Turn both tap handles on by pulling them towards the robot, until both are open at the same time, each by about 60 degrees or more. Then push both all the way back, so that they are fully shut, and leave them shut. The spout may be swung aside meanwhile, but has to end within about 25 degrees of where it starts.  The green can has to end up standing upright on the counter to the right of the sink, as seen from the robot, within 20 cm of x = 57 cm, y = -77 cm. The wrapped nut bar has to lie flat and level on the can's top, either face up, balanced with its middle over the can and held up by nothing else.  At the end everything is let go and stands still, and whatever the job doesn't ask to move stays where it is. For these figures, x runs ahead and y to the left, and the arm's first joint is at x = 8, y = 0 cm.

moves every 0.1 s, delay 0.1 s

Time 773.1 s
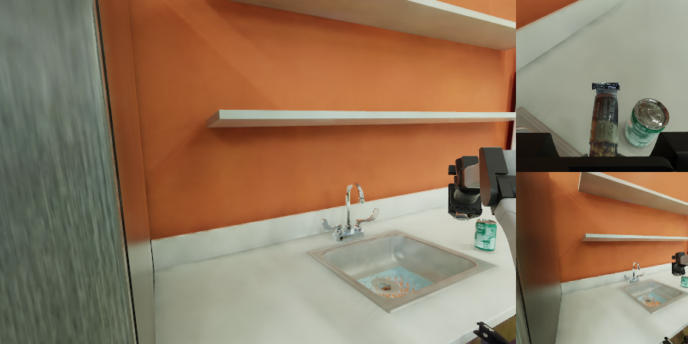C508 R675577466547550573583502445030

R515477502504505496490
R514476502504505496490
R514477501504505497490
R513478501504505497490
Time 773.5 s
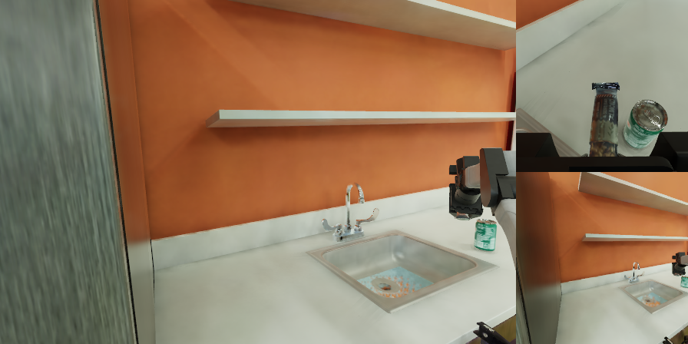C508 R676577466547550573583501445030

R512481500504505497490
R509488499502504498490
R506494498501503499490
R503495499
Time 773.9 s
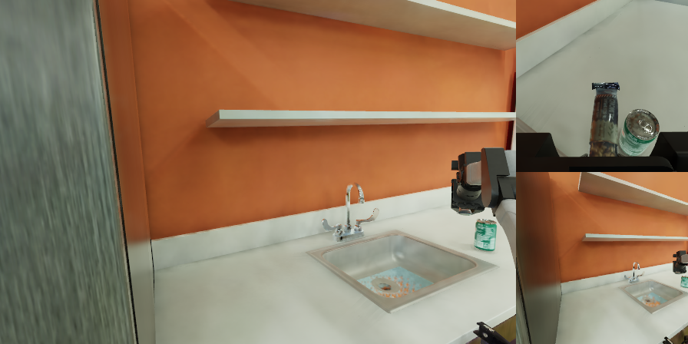C508 R679573467550546573582501443030

hold
hold
hold
hold
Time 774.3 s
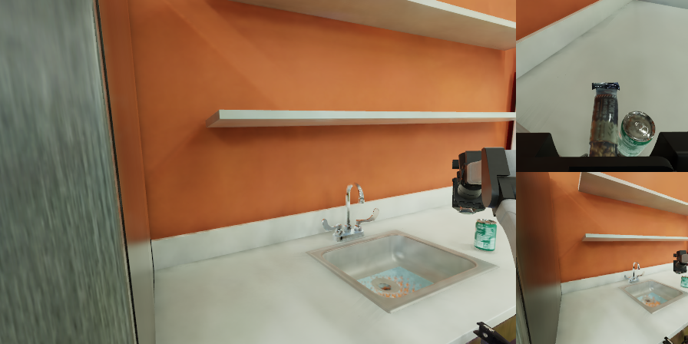C508 R679572466551546572581500442030

R511501498
R524503496
R534505495
R537510493
R523511496
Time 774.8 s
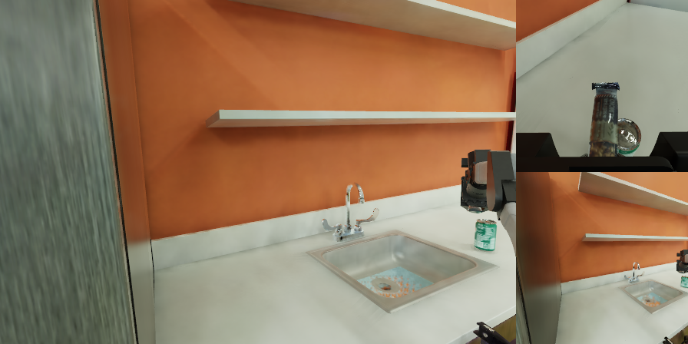C508 R688571465554545571579501439030

R515512500499496500490
R511511503499495500490
R507510504499494500490
R503514503499495500490
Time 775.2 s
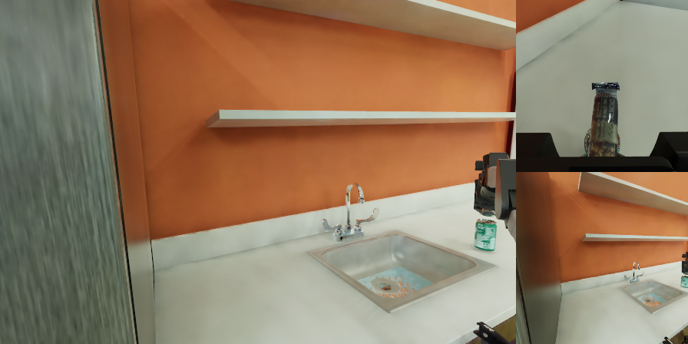C508 R696574463554545571579502438030

R501516501499496500490
R500518501499496499490
R496520501497496500490
R494526498495497502490
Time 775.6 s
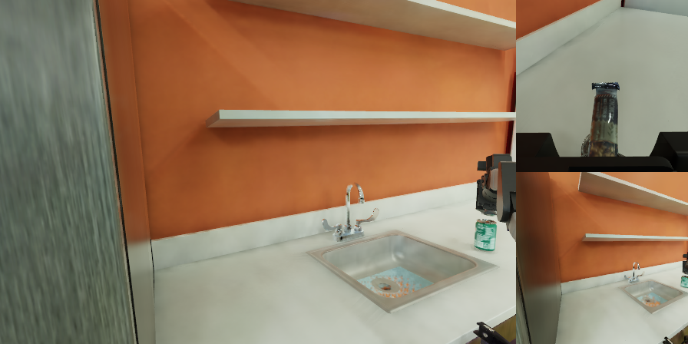C508 R698574464554542573579502439030

R495524499496497502490
R494524499496497502490
R495526499496497502490
R495528499496497502490
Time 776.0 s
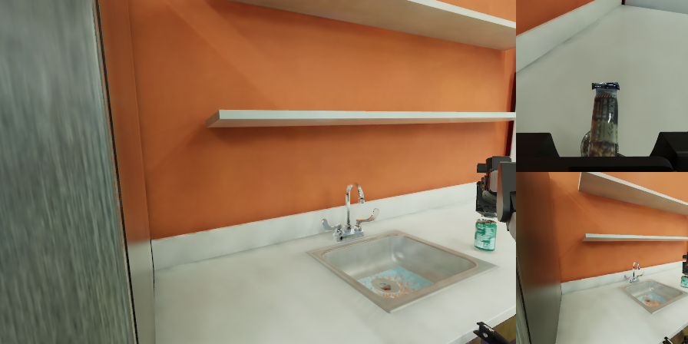C508 R698575464554543572579502439030

R495527499496497501490
R494526499496497502490
R494524498496497502490
R495521498496497502490
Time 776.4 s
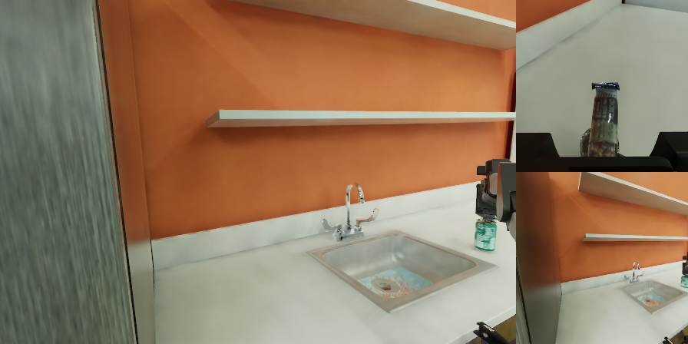C508 R698577464554543572579502439030

R494520498496497502490
R494519499496497501490
R495516499497497501490
R497510500
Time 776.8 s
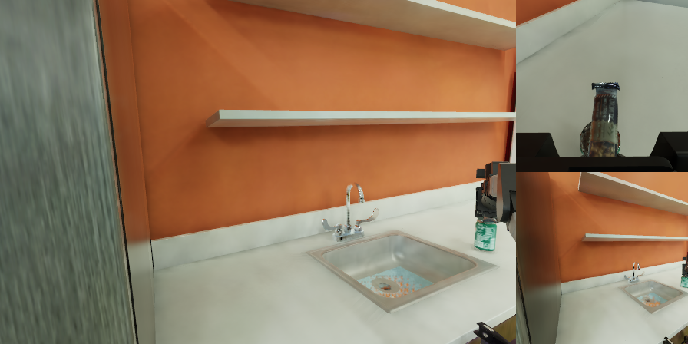C508 R697580463553544572580502440030

R497506500
R498506500
R498505499
R498505499
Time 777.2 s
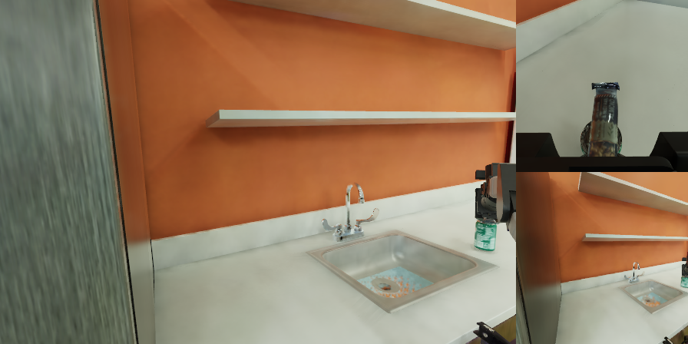C508 R697581464552544573581501441030

R498505499
R498505499
R498504499
R498504499
R498504499
R498504499
R499504499
R499504499
R499504499
R499503499
R499503499
R499503499
R499503500
R499503500
R499503500
R499503499
R499502500
R499503500
R500502500
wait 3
R500501500500500500533
R500501500500500500533
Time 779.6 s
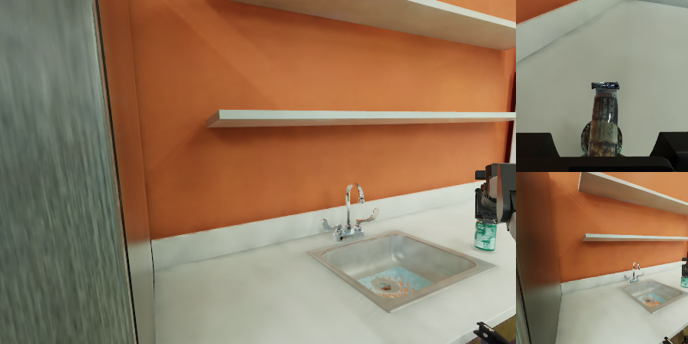C508 R697581464552545573581501442035

R500501501500500500524
R505483506504501496500
R507471506506501495500
R507470506506502495500
